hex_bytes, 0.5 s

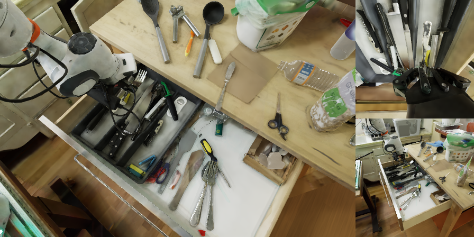R -194 746 505, 14 96 24, -86 0 52, 8. Camera 850, 0 89 45, 100 0 0

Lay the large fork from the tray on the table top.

8968D44D07A98026B3FEB
